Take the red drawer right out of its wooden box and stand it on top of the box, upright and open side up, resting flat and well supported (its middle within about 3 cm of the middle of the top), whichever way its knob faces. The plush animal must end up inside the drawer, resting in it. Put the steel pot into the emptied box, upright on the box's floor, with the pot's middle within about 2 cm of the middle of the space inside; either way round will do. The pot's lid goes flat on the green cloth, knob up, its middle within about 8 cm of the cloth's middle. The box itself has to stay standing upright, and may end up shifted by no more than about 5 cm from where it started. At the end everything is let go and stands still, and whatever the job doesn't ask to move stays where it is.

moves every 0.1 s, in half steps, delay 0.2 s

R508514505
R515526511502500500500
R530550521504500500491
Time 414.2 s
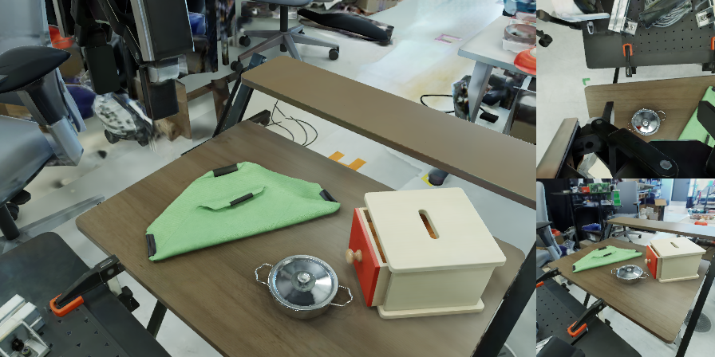C539 R472550324505598480433518572089e384465255

R542568528506500501491
R548578530506500503494
R554584531508500503494
R556584531508500503494
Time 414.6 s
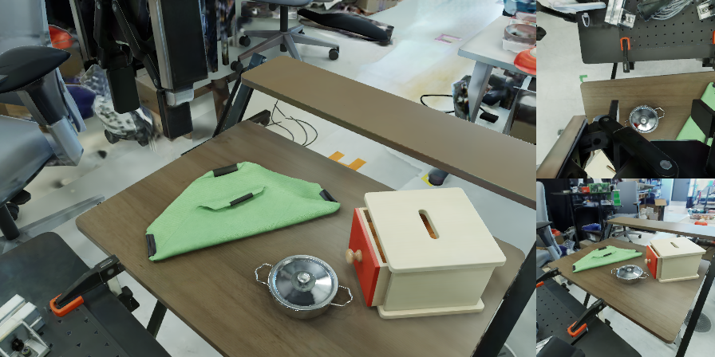C539 R475557327505598482433517572079e387464257

R557584533508500503495
R542560522
R544560524506498503494
R548560526506498503493
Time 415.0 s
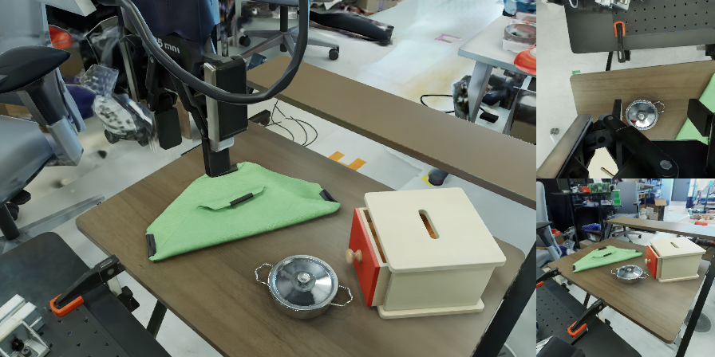C539 R481569332504599485433513573074e396462264

R553568533508496503495
R546552524506498503500
R548558528506498503493
R553560533506498503493
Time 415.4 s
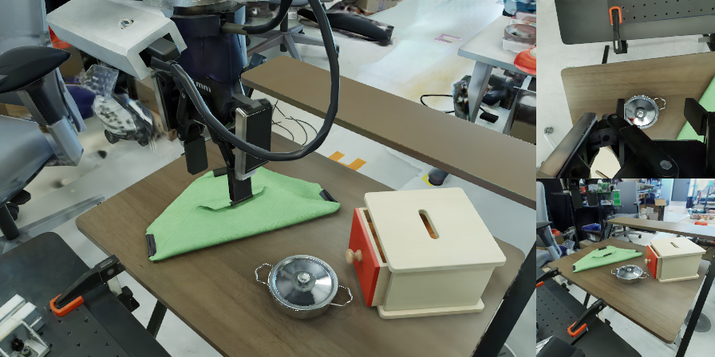C539 R486578335504599488433511573067e404461270

R559568537508496503495
R550554530506498505500
R552558531508498505494
R555562535508498505494
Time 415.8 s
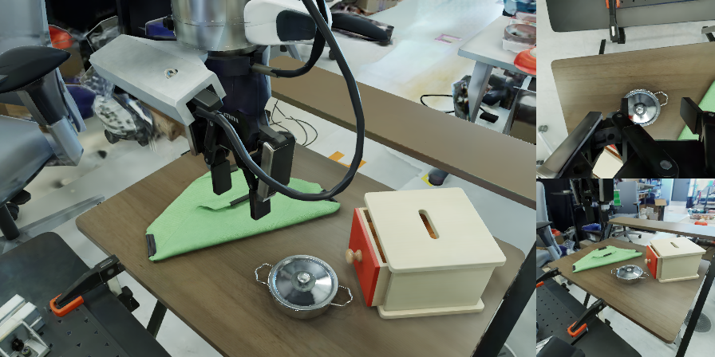C539 R491588338503599490432509573060e412462276

R559570537510498503495
R550556530506498503500
R552562531506498503494
R553564533508498503494
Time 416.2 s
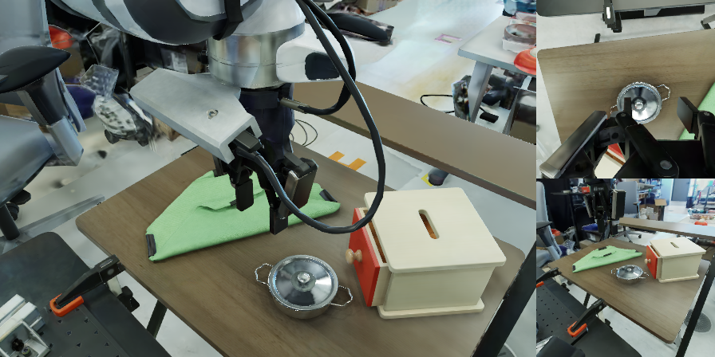C539 R496597342502600493432506573054e421464283

R559572537508498503494
R550558528506498503500
R548566526506498503494
R546572528506498501494
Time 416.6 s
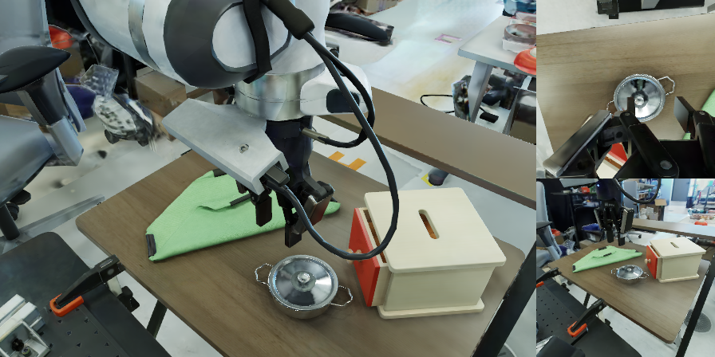C539 R501606346501600496431504573048e429468289

R548582528506498501500
R538564523
R534566519
R529560517
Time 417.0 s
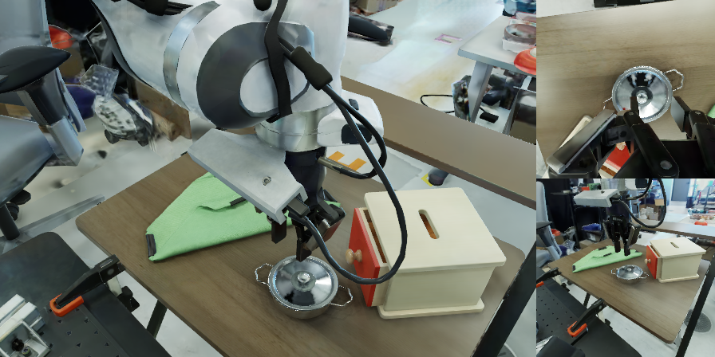C539 R505616349500600497431502573041e437473295

R527556514506498501500
R525550512
R523544512
R521532512
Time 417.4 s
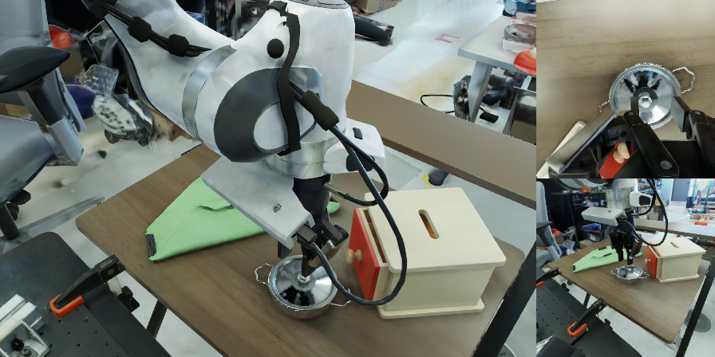C539 R507625350500600498431501572041e443478299

R517526512
R515520511
R515520511
R513520509
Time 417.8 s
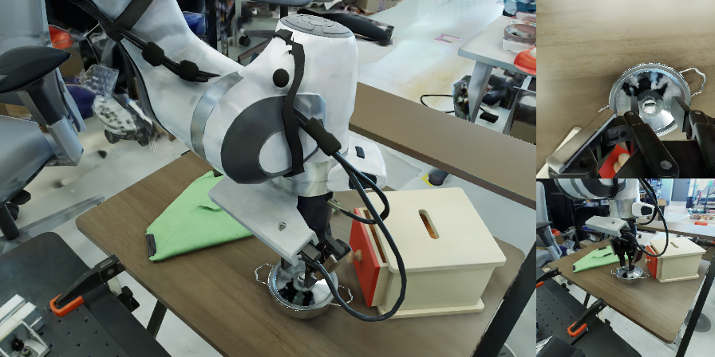C539 R508631350500600498431501572041e446481301

R513520509
R513516509
R513510509
R513504509
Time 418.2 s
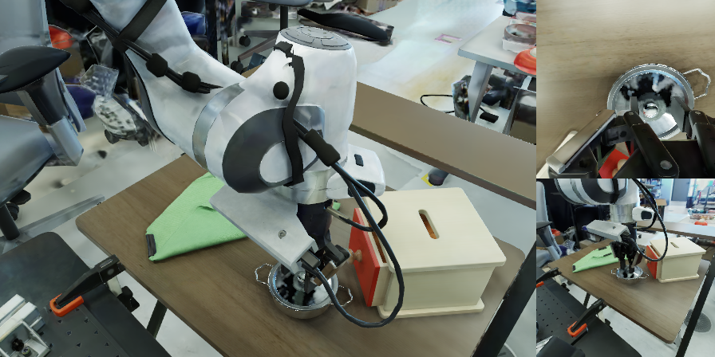C539 R509634350500600499431501572041e448483302

R513500509
R513500507
R511500507
R508502505
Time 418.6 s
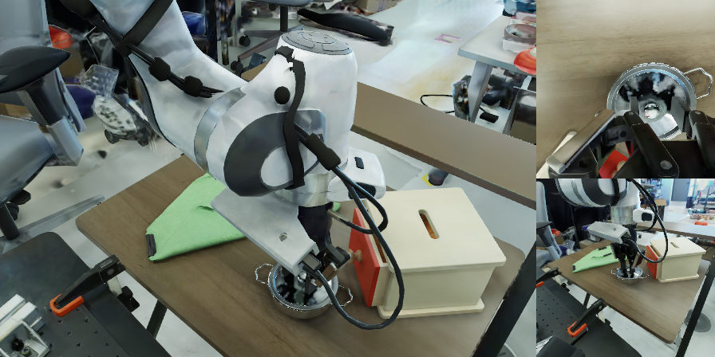C539 R509634351500600499431501572041e448483303

R504502502
hold
hold
hold
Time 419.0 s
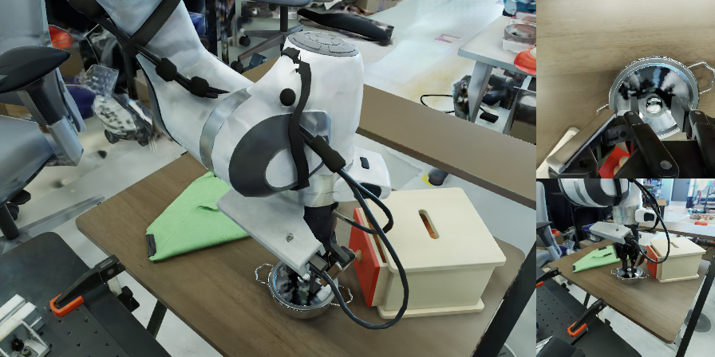C539 R511635351500600500431500572041e449484303

hold
R498500500500500500460
R498500500500500500460
R496500500500500500461
R494502497498500500471
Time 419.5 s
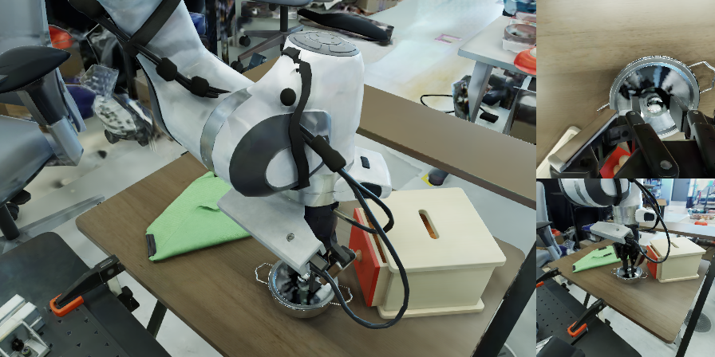C539 R511634352500600500431500572034e449484303

R494504495498500500481
R494504495498500500483
R494504495498500500483
R494504495498500500483
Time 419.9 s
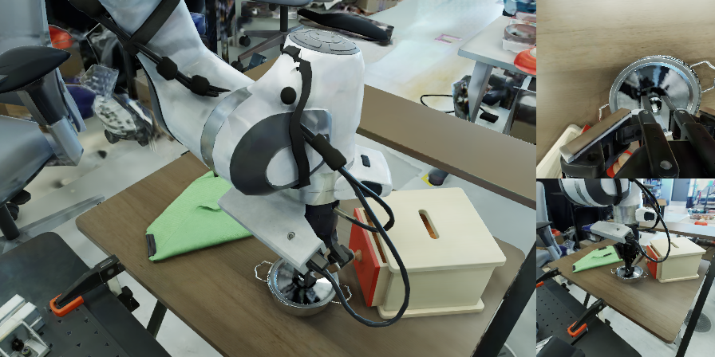C539 R511634352500600501430500572017e449484303

R494504495
R494504495
R494504495
R494502495
R494486495
R494470495
R485448513
R475424530
R461426555
R454436570
R449454580
R463468555
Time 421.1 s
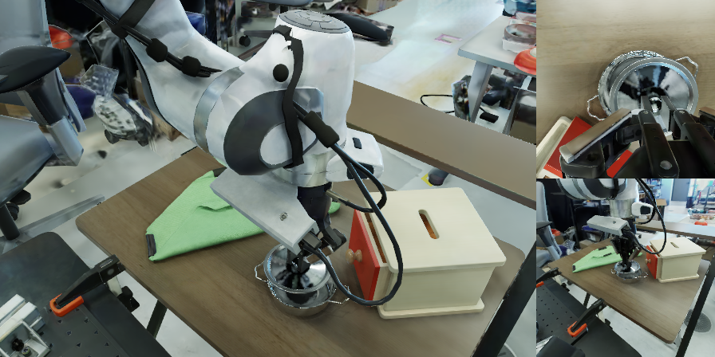C539 R507629359500600501429500571017e446482304

R469478556
R473480562
R471482576
R480484563
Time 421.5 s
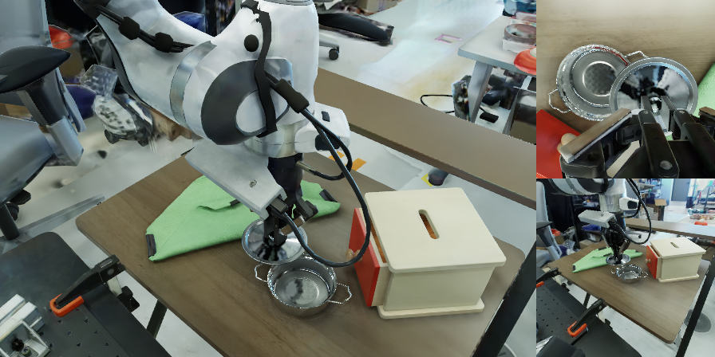C539 R500628367500600501429499571017e442481306

R480488569
R478492570
R475492582
R482492567
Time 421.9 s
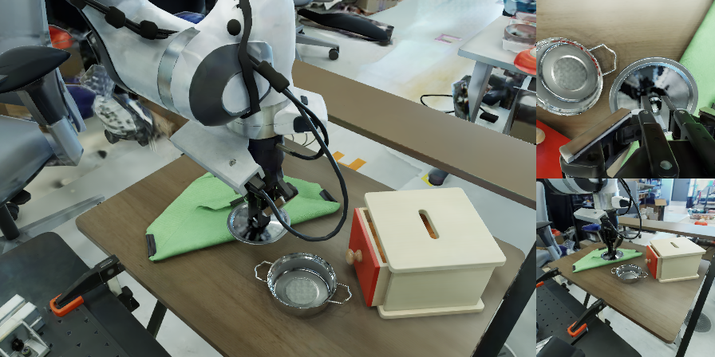C539 R494628376500600501429499571017e440482310

R482494571
R482496573
R479498578
R486494563
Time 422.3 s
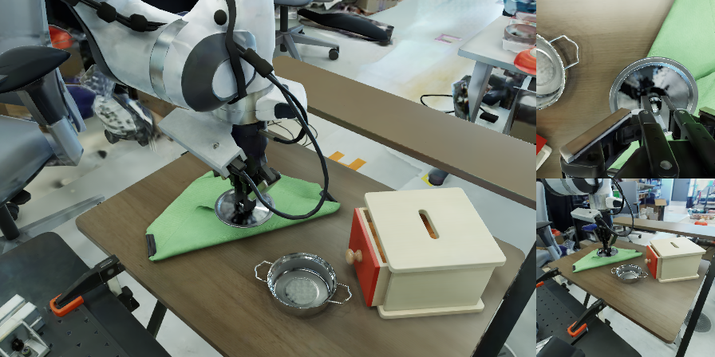C539 R487629387499600501429499571017e439485315

R492508551
R501518538
R505524533
R507524531
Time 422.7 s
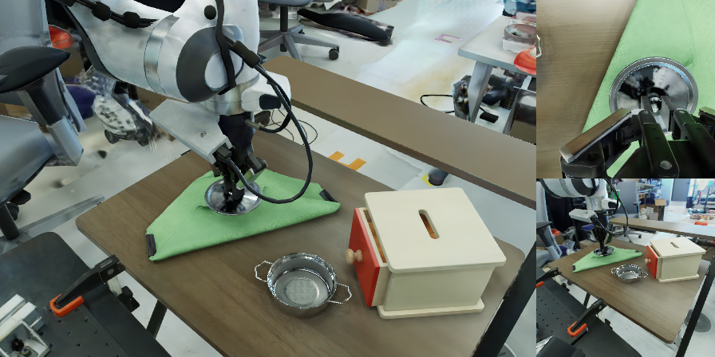C539 R483631394499600501429499571017e439488319

R509518531
R512506527
R514502523
R516500519
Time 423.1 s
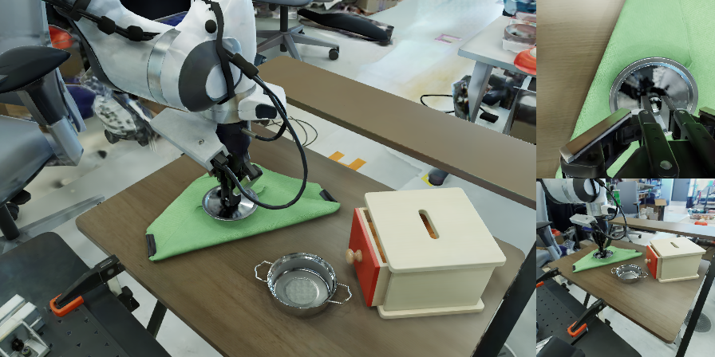C539 R481636396498600499429499571017e439491322

R517502518
R519504518
R519506518
R519504518
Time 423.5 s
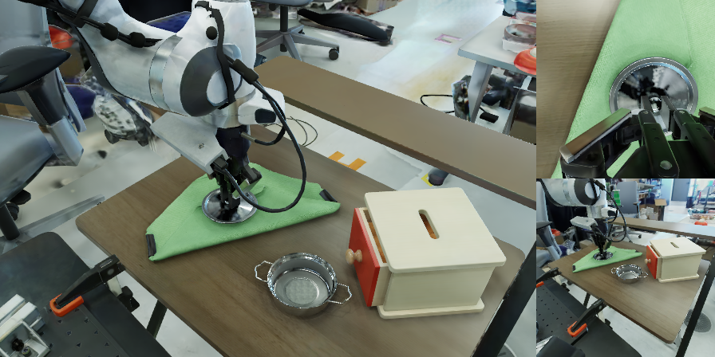C539 R481638397498600499429499571017e440493323

R519498518
R517496516
R517496516
R517496516
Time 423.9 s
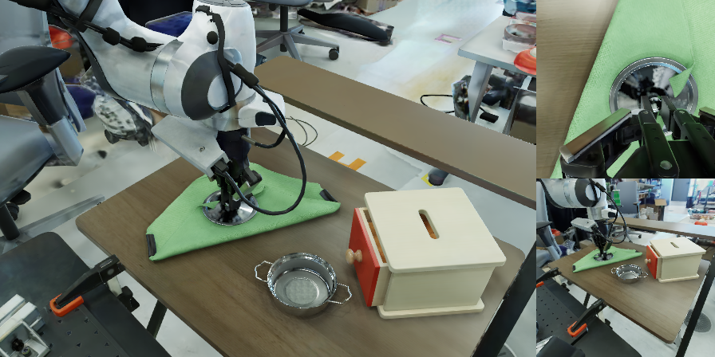C539 R481639397498600499430499571017e440494324

R517496516
R515496513
R511498509
R506498505
R504498500
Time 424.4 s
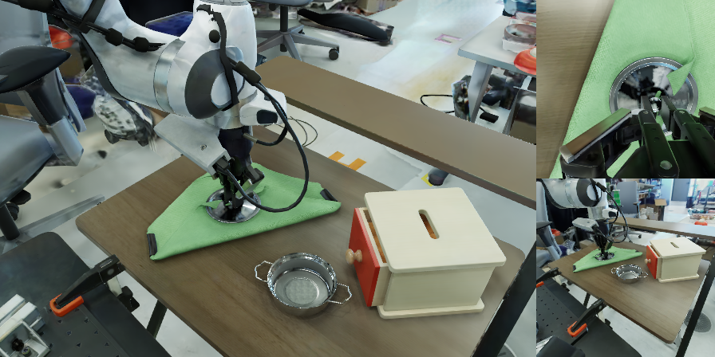C539 R483639399500600500430500572017e441494324

hold
R500498496
R500498496
R498498496
R498498498
R498498498
R498498498
R498498498
R498498498
R498498498
R498498498
R498498498
R498498498
R498498498
R498498498
R498498498
R498498498500500502531
R498498498500500502531
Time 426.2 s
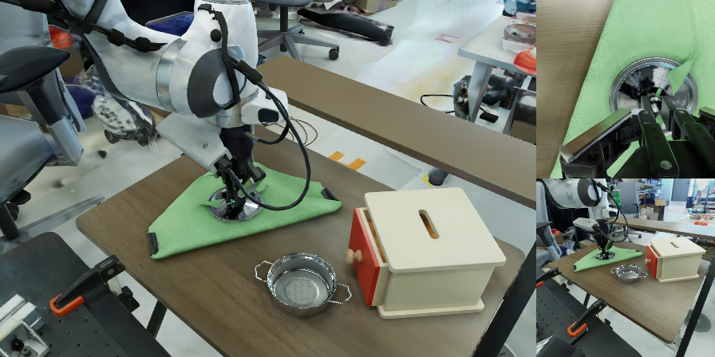C539 R483639399500600500430500572017e441495324

R498498498500500502530
R498498498500500502521
R498498498500500502512
R498498498
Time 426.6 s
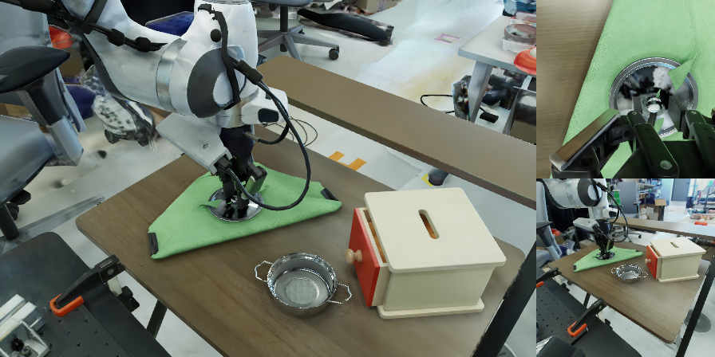C539 R483639399500600500430500572040e441495324

R498498498
R498498498
hold
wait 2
R498496502
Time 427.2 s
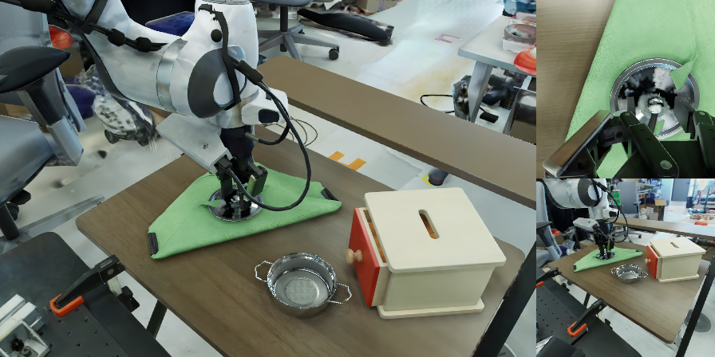C539 R483639399500600499431501572048e441495324

R496496502
R498482502
R498466500
R501446486500510498508
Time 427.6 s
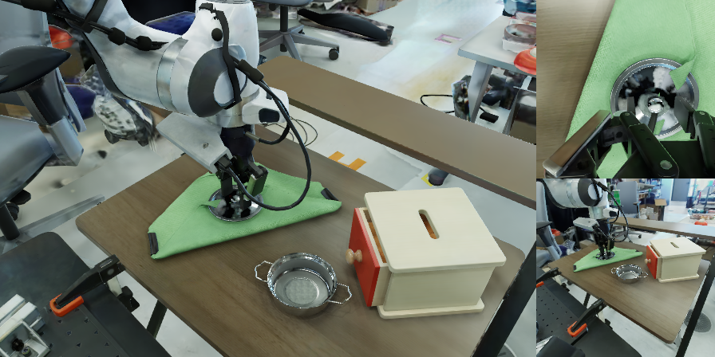C539 R483639399500600499431500572048e441494324

R505430470503520494508
R506444450503534490506
R508462434501546488500
R508482428501552486500
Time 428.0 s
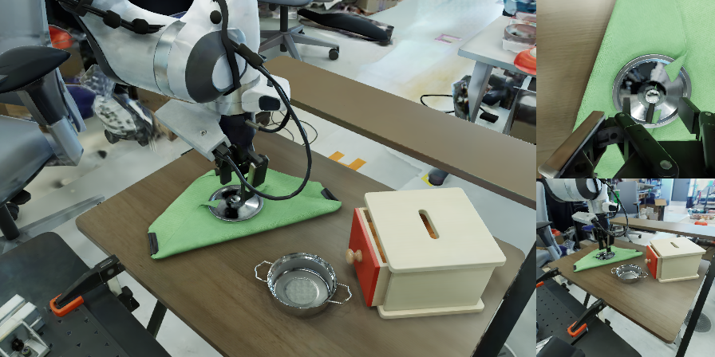C539 R484632398500600500434500575056e439491321

R508496432504556482500
R508502436504556482500
R509502439506556480500
R511500439506556480500
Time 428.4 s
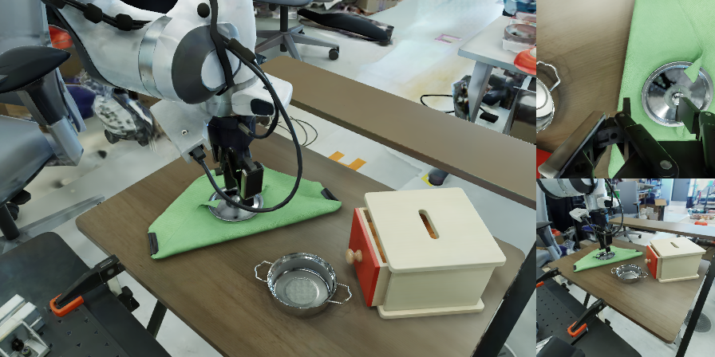C539 R486629388505600499454503589056e435484317

R513498439506554480500
R513496439504554480500
R513494441504554480500
R513494443506554480500
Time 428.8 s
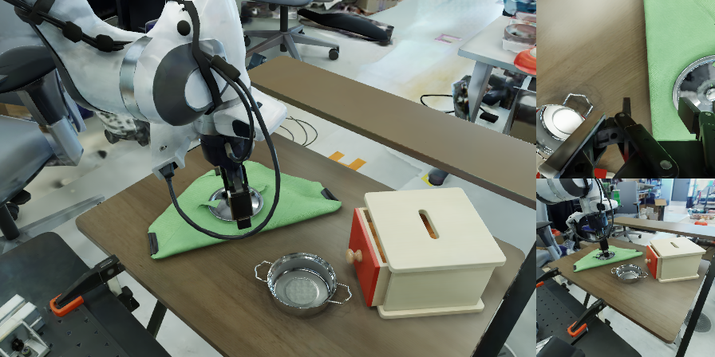C539 R487630377512599497484505599056e430482317

R513494443506554480500
R517500441506552480500
R519504441506552480500
R524518452506542482500
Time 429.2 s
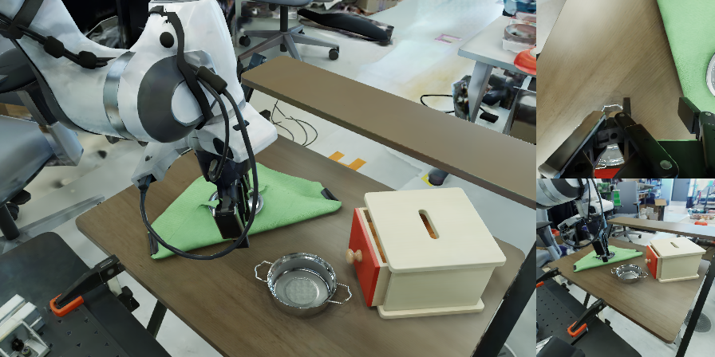C539 R489630368517598494508505600056e426480317

R527528464505530484500
R530534477503522486500
R531538485503516488500
R531536493503512488500
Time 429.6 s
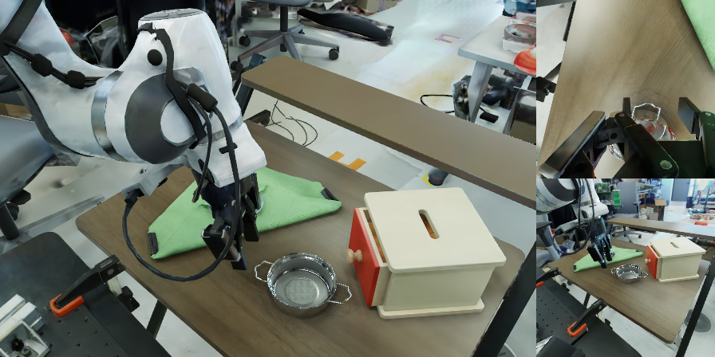C539 R490632360520598491529503596056e424480318

R526526502503508490500
R526522506503506492500
R527520510503504492500
R529522513505502492500
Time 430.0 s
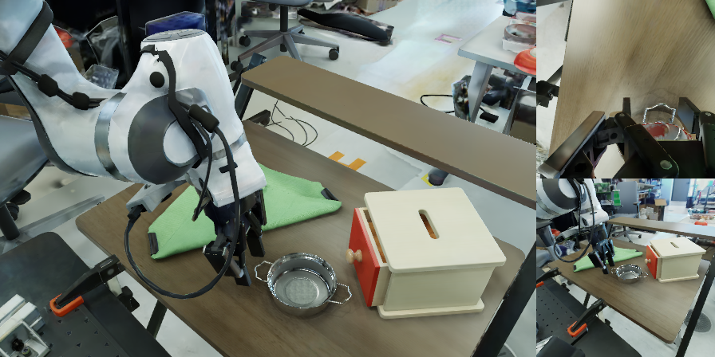C539 R492636356521597489534503594056e425483321

R531524513505502492500
R531528515505502492500
R529526517503502494500
R525524516503500494500
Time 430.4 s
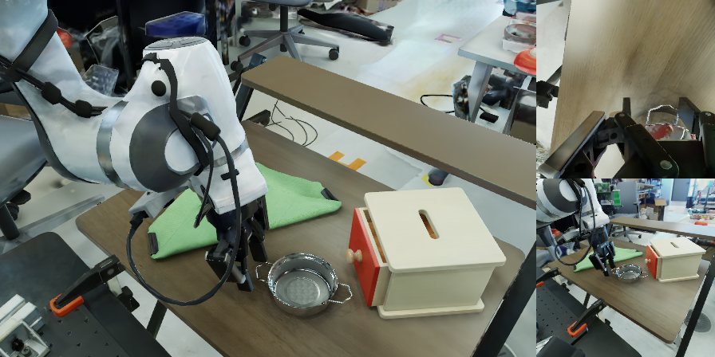C539 R493638355522597490535502594056e425484322

R523520518503500494500
R521516518503500494500
R521514518503500494500
R521514518503500494500
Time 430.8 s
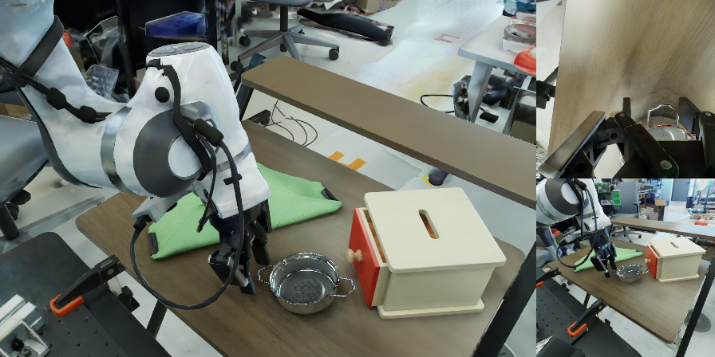C539 R494639355522597490535502594056e426485323

R519514516
R513510511
R507506507
R502500504
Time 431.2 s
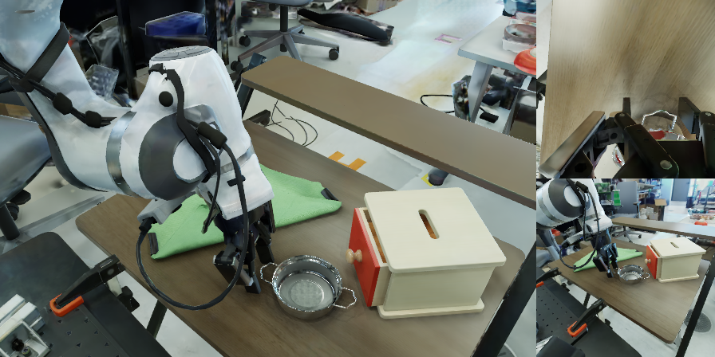C539 R496641357524597490535501594056e426487325

R498494502
R498492500
R496494500
R496494498
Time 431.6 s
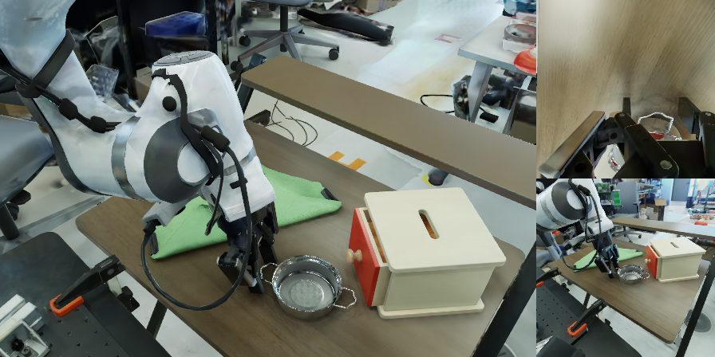C539 R497642358525596490535500594056e427488326

R496494498
R496494498
R496494498
R496494498
R496494498
R494496495
R495498494
R495500494
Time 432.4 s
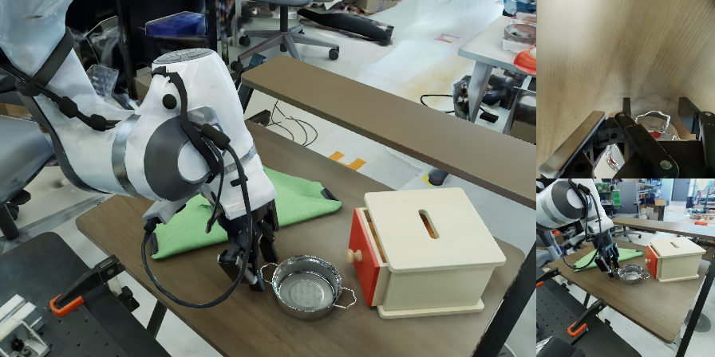C539 R497641358525596491535500594056e427488326

R496500496
hold
hold
hold
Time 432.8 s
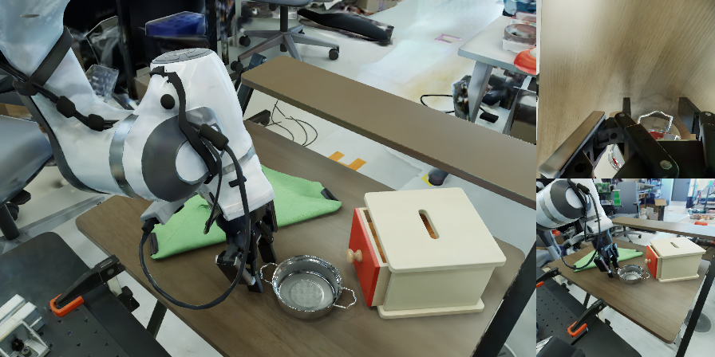C539 R496641358524597491535500594056e427487325

hold
R506500499500500500494
R512500497500502500494
R514498497
R514498497
R512500501
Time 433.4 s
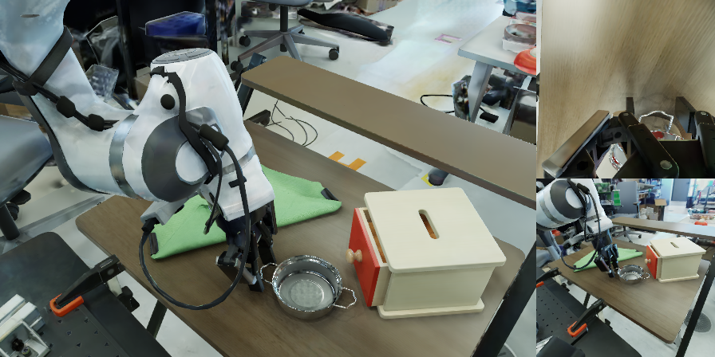C539 R496641357524597491536500593050e427487325

R508500503
R506500503
R506500503
R506500503
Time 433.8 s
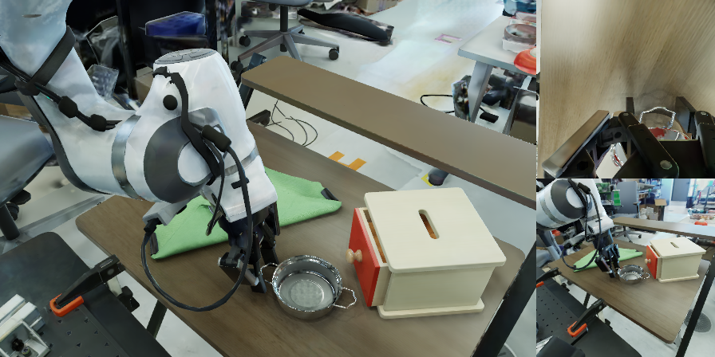C539 R497641357524597491536500593050e427487325

R506500503
R506502503
R504502502
hold
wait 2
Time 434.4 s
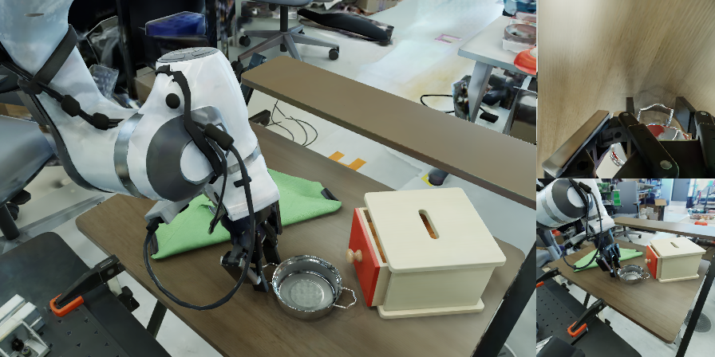C539 R498640357524597491537500593050e427487325

hold
hold
hold
R502502500500502500460
R502502500500502500460
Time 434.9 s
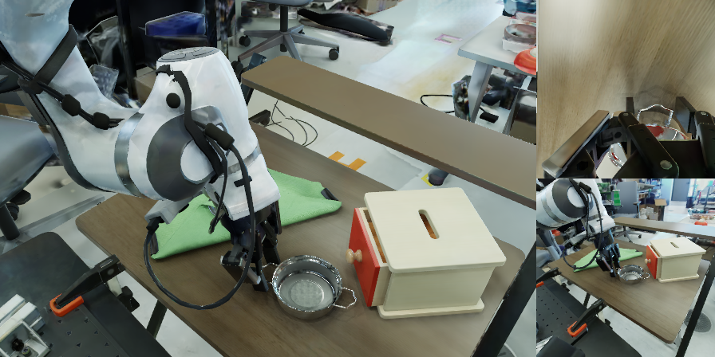C539 R498640357524597491536500593050e428487325

R500502500500502500460
R500502500500500500463
R500502500500500500463
R500502500500500500463
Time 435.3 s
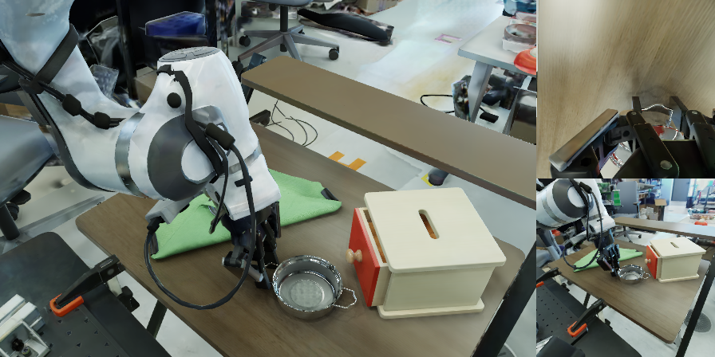C539 R498640357524597491536500593037e428487325

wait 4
R494490497
R491476493
R489464465500502500490
R487452437500504500490
R486450433
R487456419502504500490
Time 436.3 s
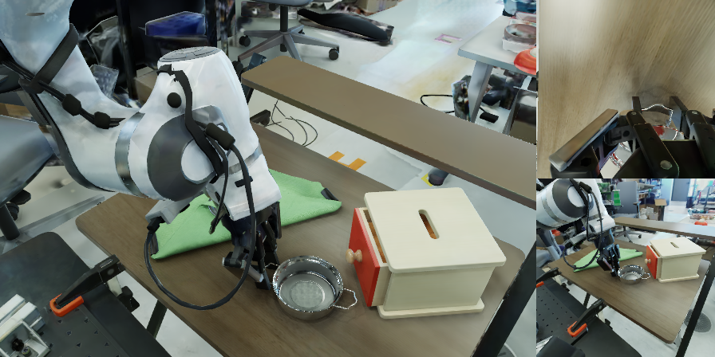C539 R498640356524597490537500593037e428487324

R487462415502504500490
R490470413
R490474429
R491484443504500498490
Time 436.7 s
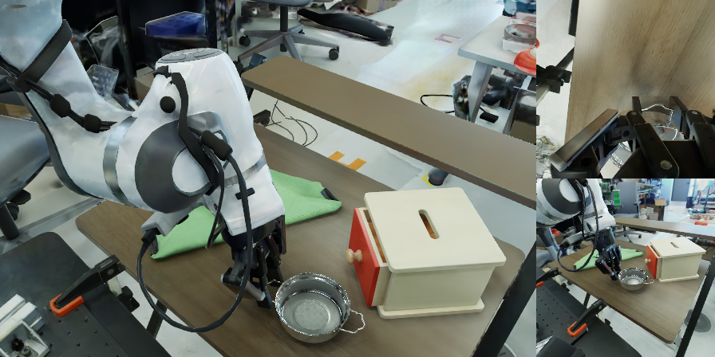C539 R499637345523596487541502591037e427483321

R490492453
R492496459506500499490
R495498463506498499490
R496496472506498499490
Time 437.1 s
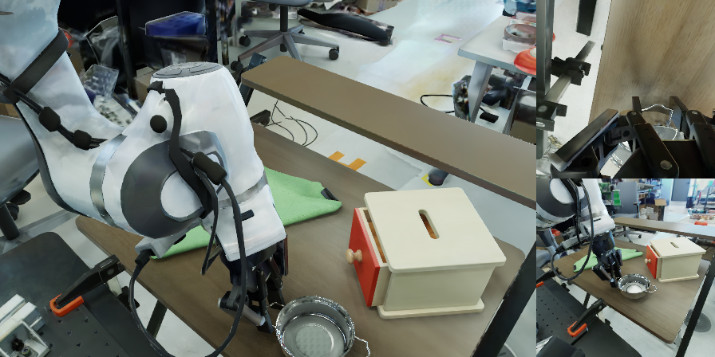C539 R499637336523596486543503590037e428482318

R496500482506498499490
R493504491506496499490
R492508495504496498490
R492512495
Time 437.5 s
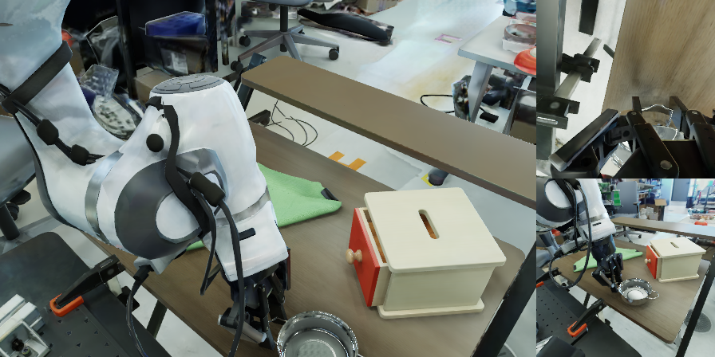C539 R499638332522597487544502590037e430482318

R494512495
R496506498
hold
hold
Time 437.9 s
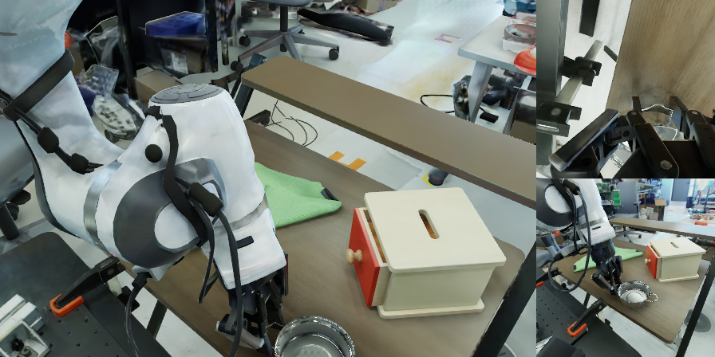C539 R499640331522597487543502590037e431483318

hold
hold
R496498498
R496498498
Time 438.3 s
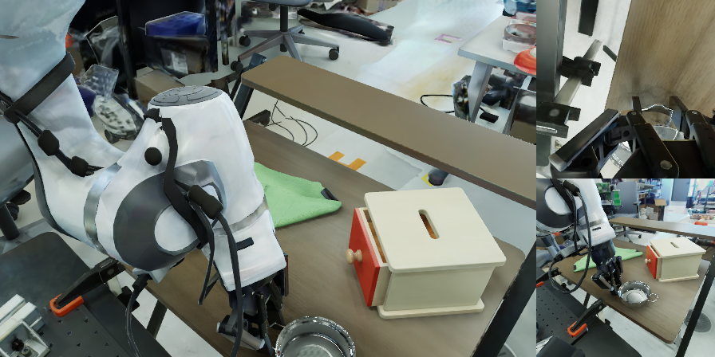C539 R499640331523597487543502590037e431483319

R496498498
R496498500
R496498500
R496498500
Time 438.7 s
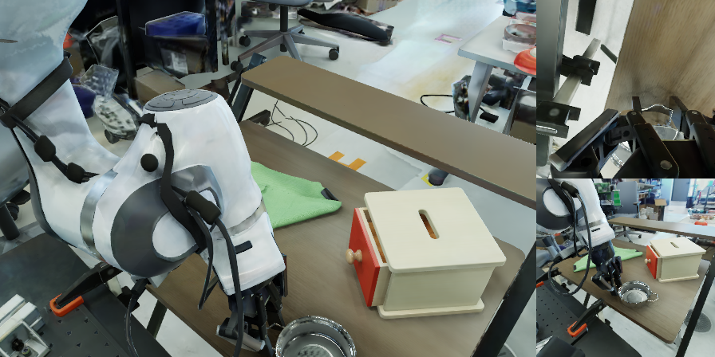C539 R499641331524596489541501591037e432483318

R496498500
R496498500
R496498500
R496498500
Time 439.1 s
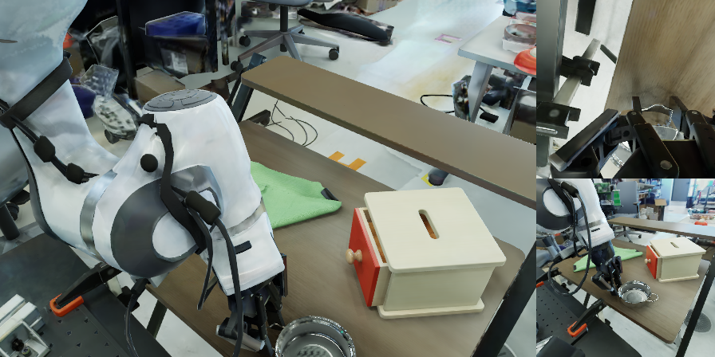C539 R499641331524596489542500591037e432483318

R496498500
R498498500
hold
hold
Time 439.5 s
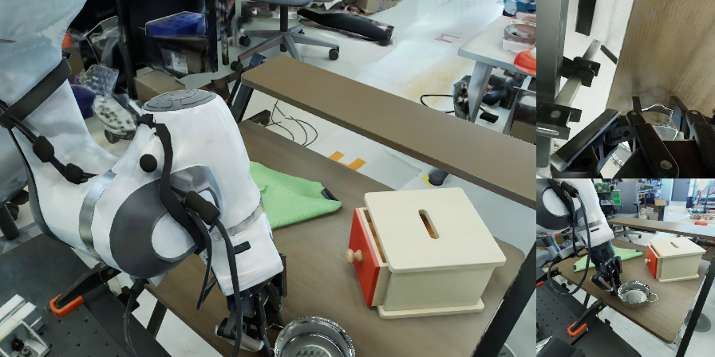C539 R499641331524597489542500591037e432483318

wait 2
R500498500500500500514
R500498500500500500513
R500498500500500500513
R500498500500500500507
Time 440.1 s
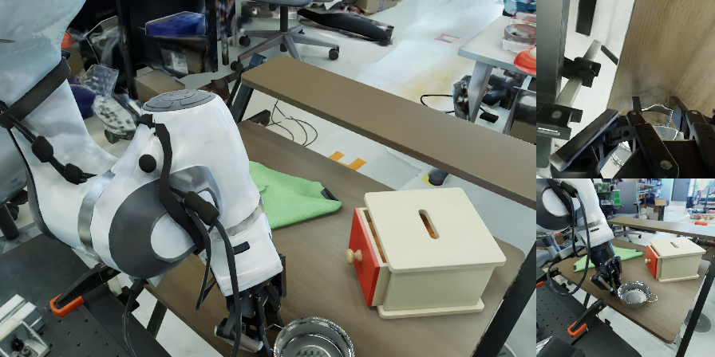C539 R498641331524597489542500591040e432483318

hold
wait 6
R500484500
R498468502
R502444524502492500500
